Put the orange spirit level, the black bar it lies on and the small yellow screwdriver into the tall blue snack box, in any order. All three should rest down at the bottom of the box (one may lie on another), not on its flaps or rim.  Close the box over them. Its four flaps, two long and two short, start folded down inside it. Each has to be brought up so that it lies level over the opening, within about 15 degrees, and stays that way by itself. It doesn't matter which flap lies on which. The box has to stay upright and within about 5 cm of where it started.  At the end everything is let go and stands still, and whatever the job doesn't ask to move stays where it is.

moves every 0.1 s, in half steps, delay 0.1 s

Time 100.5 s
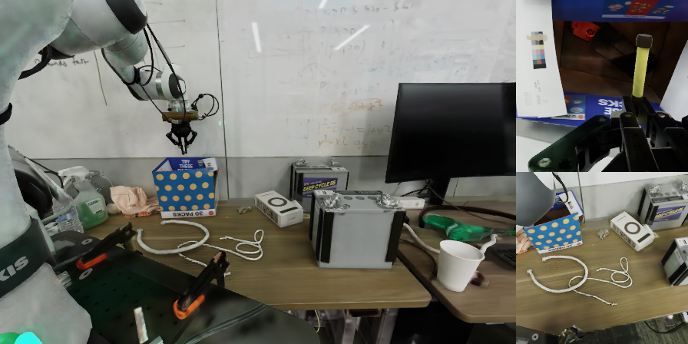C518 R413558483499600506404500473012e418464362

R498492499
R500490500
R502492501
R503496499
hold
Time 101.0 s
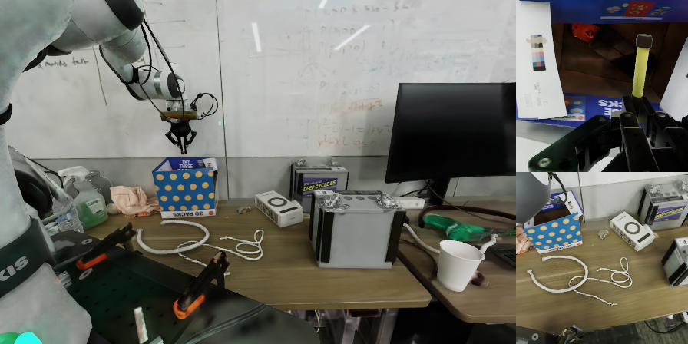C518 R413556483499600507403501474012e417463361

hold
hold
hold
hold
hold
hold
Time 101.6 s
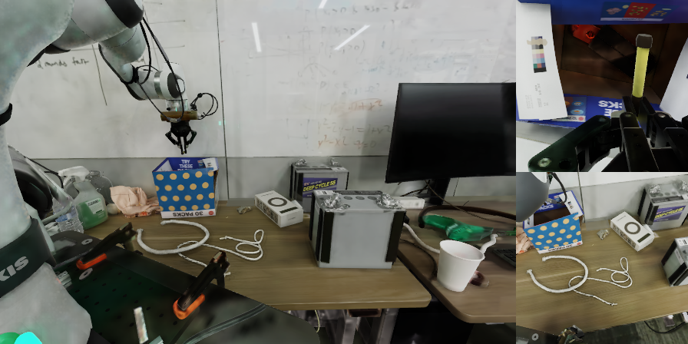C518 R413557482499600507403501474012e417462361

hold
hold
R493530506
R488560508497498501490
R487576509
R492596518502500501490
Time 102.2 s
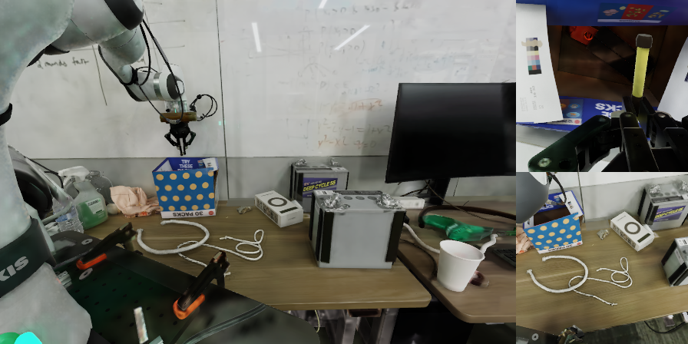C518 R411561481499600505404500473012e417465361

R497606525506500501490
R500604529510502502490
R500604529512502503490
R498604528515502505490
R496594527515502505490
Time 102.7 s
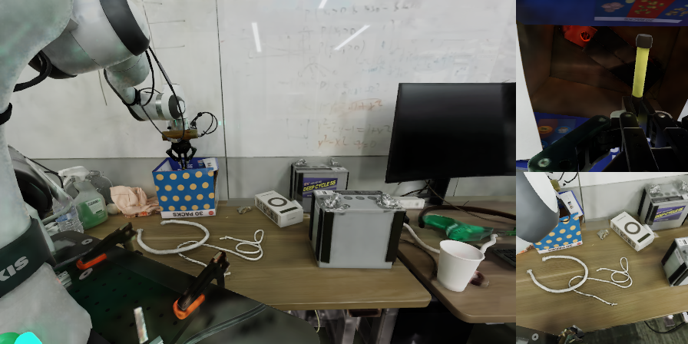C518 R411578483499600509404502472012e417475363

R495592524515502505490
R494592522515502507490
R495572515510502507490
R498552510506502507490
R502532496496502505490
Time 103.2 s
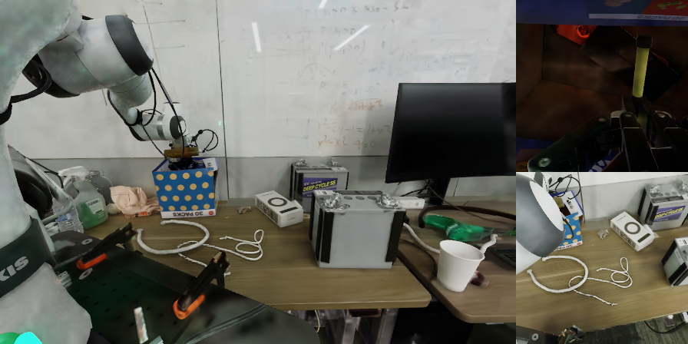C518 R411593484500599516404504473012e417482363

R503520484489502504490
R504514473483502503490
R505512465478502501490
R506504468480500500490
R507498475485500500490
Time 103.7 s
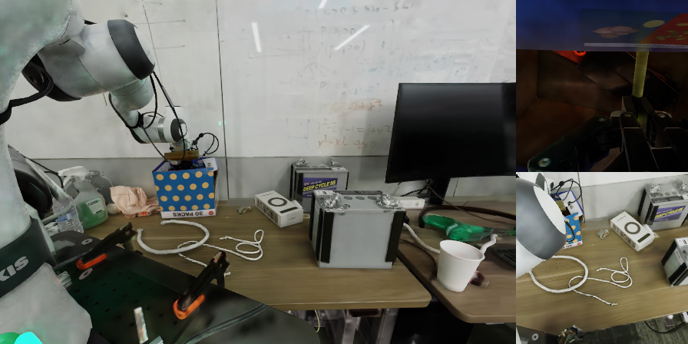C518 R411595479499600507404501473012e418483363

R507492485491502500490
R507486490494502499490
R507480494
R506476496494502499490
R506476501496502500490
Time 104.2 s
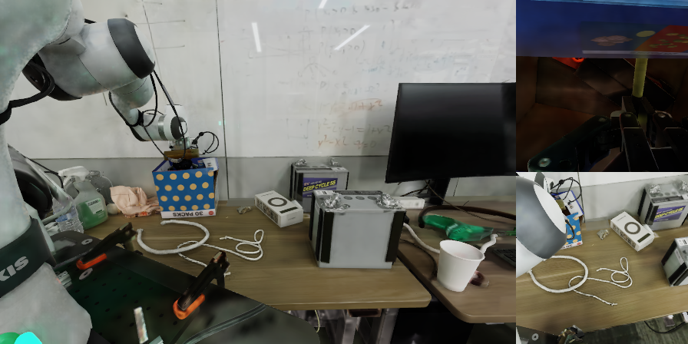C518 R411593478499600506404501472012e418483363

R504478506498502499490
R503476512500502500490
R502474519502502501490
R501466522504502502490
R500460524504502502490
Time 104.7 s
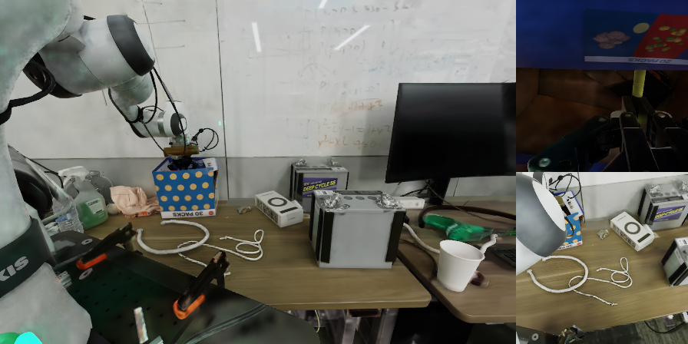C518 R411590481499600508404501472012e418481363

R502452525504502502490
R502446525
R504438520
R504430515
R506418507
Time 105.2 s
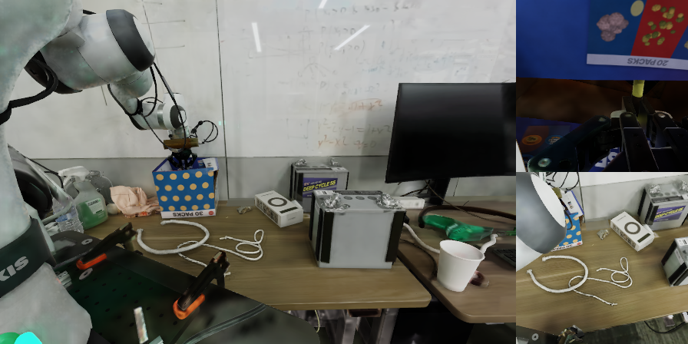C518 R410580485498599512404501472012e418478363

R506410501492502498490
R508402482486502498490
R512398466482504496490
R515408439484504497490
R519422416488504497490
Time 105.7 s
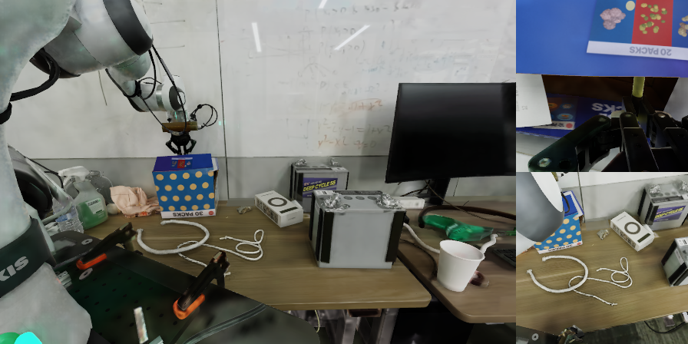C518 R410563485498600508404500471012e418469362

R523456389490504498490
R523480374492502498490
R520496390494502499490
R521512397494502499490
R522520411
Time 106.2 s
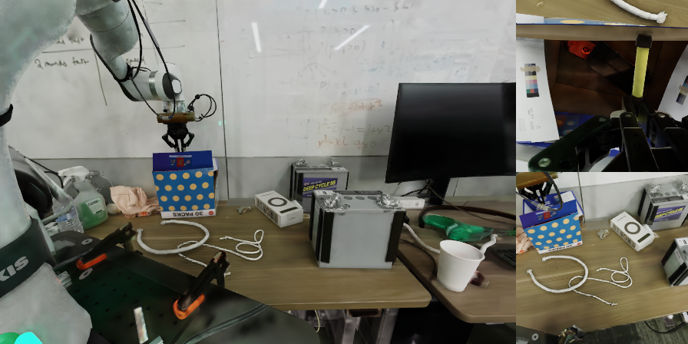C518 R412559471499600504404500472012e414451357

R519516436
R516510457
R512498492502518501490
R510490522503534503490
R508488526503534503490
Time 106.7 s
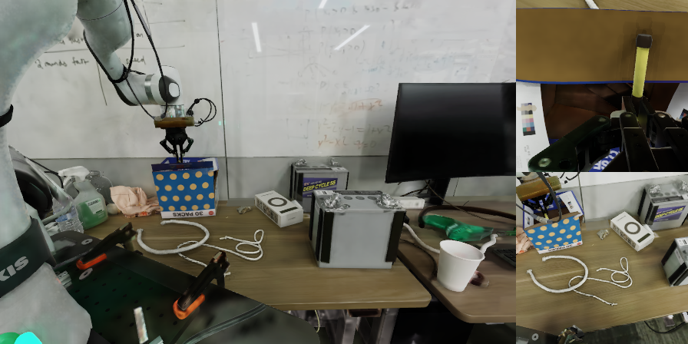C518 R414562464500600503403500476012e413445354

R505488537503538503490
R502492543503540503490
R500496547503540503490
R501502540501532503490
R500508538499528502490
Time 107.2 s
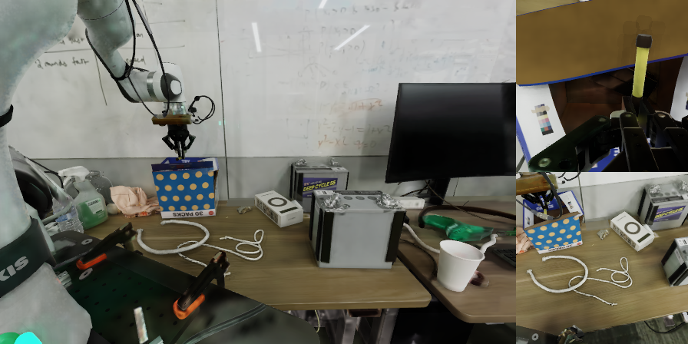C518 R415559468499600506400499496012e413446354

R501510536499526502490
R500508538499526502490
R500508538499528502490
R500506538499528502490
R499506535499524502490
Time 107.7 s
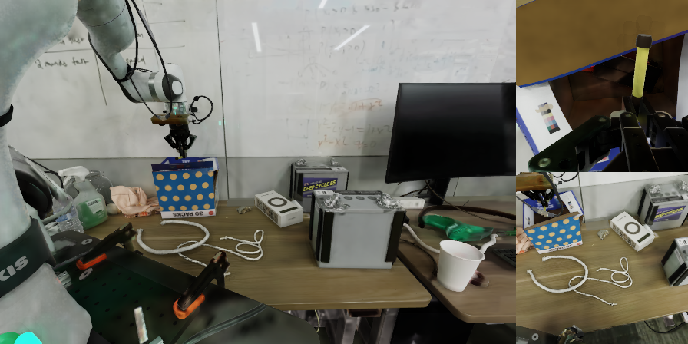C518 R416559472499600507400499509012e413449356

R500508529497564505490
R499508522498606510490
R501508518497640512490
R495508515497654512490
R491508514495660511490
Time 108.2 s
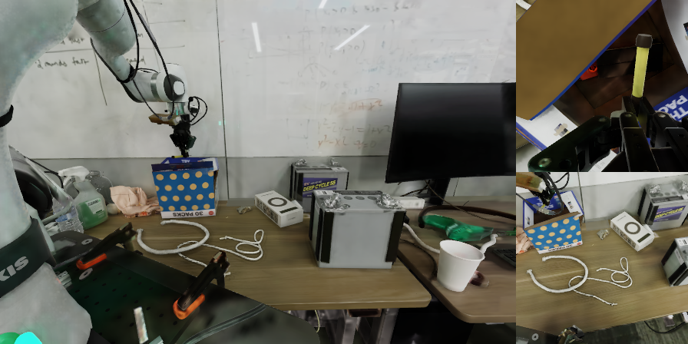C518 R417559474498600508423494564012e412452356

R490508513495662511490
R491508514495664511490
R492508512495664511490
R492508512495664511490
R490506511497664512490
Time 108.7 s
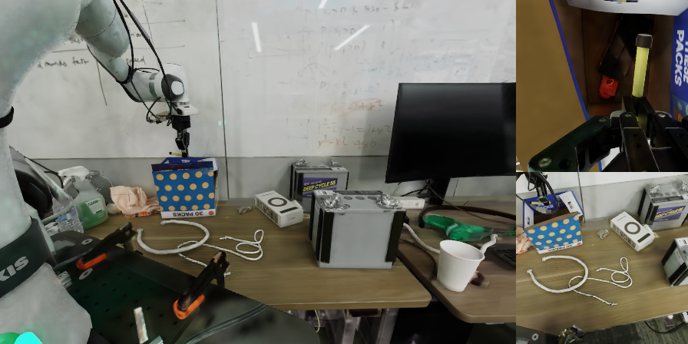C518 R417559474499600507515493599012e407454356

R488506512497664512490
R486506511497664512490
R486508511496616509490
R484508510497570505490
R484508510498534504490
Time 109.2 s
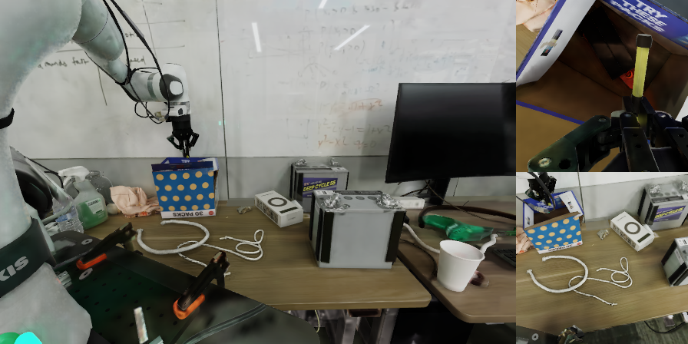C518 R418559474499600507584497554012e404457355

R484506510498516504490
R484504510499510502490
R484504510497506501490
R486504511
R489504510
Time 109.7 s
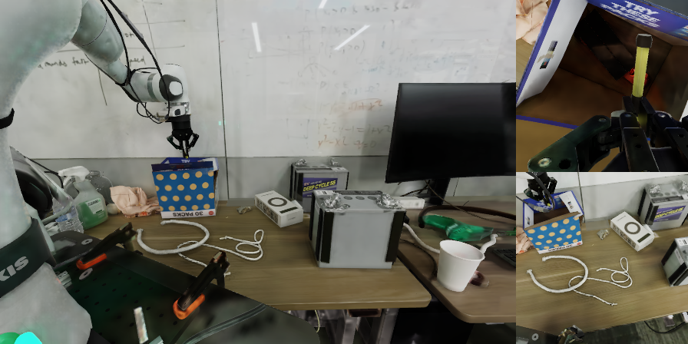C518 R416559474499600506588498548011e404458356

R494504508
R500502504
hold
R503496499
R503496499
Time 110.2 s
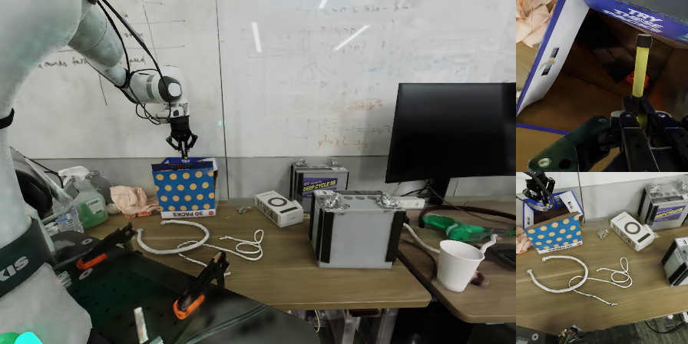C518 R416560476500600506588497548011e404461357

R501496498
R501496498
R499496497
R499496497
R499496497
R497496497
R497526497501502503490
R495556496503504503490
R495578496505506504490
R500600500506506501490
R505612503507506499490
